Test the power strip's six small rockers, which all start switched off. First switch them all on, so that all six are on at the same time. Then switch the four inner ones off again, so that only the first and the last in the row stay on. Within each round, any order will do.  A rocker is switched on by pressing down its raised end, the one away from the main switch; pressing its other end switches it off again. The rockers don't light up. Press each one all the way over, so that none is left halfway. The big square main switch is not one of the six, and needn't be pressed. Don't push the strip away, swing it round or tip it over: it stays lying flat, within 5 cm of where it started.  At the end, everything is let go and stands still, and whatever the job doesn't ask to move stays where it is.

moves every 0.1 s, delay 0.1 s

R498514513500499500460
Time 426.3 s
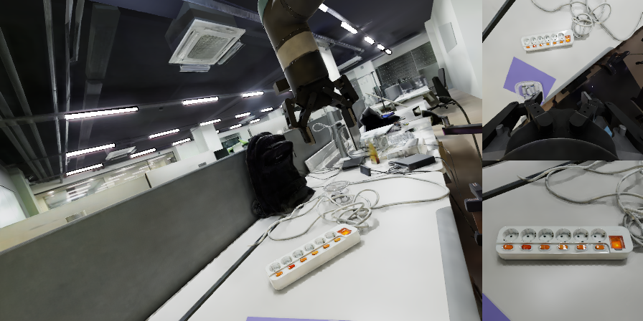C503 R544513351502600496600498507085

R496527525500498500460
R493548543501497500460
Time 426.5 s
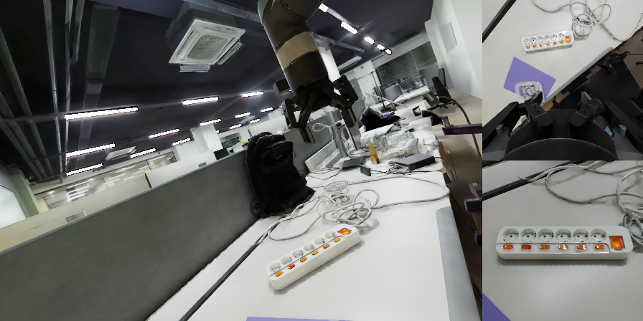C503 R543514352502600497600498507085

R492566557501496501490
R491579566501496501460
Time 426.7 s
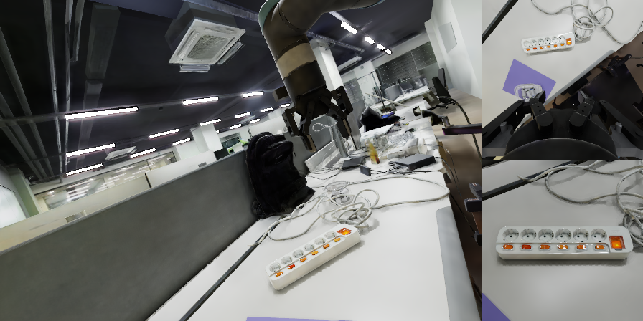C503 R543516355502600497600498508072

R491588570501495501460
R491594569500495501460
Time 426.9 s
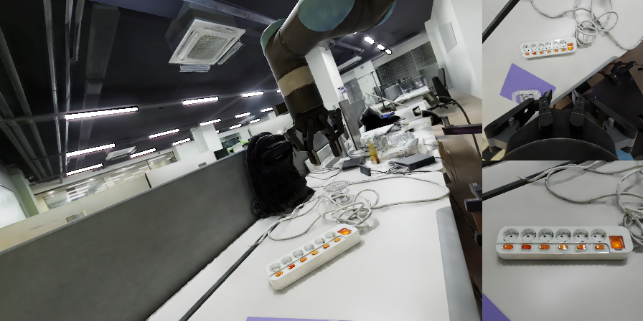C503 R541527364501600498599499510045

R491598567500495500460
R492602562500495500466
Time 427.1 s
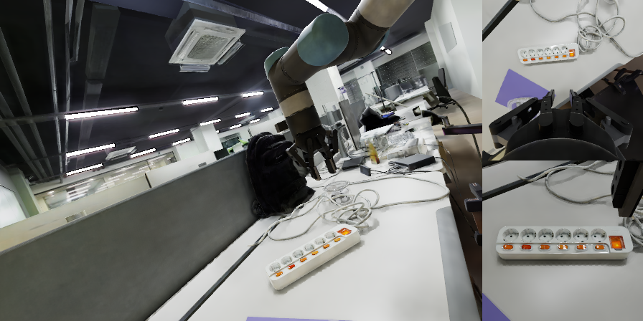C503 R540537373501600499599499512028

R493606557500495500479
R495600546501495501493
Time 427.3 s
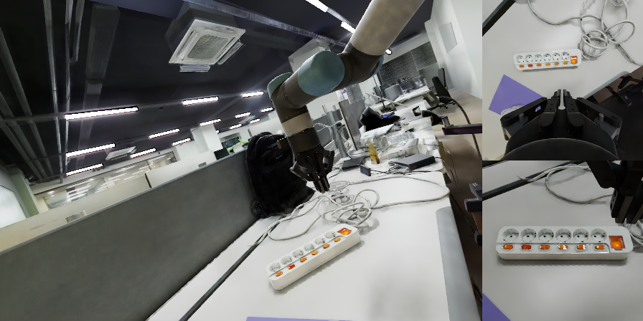C503 R539546380501600499599499514007

R496593535501495501495
R498576523501495501500
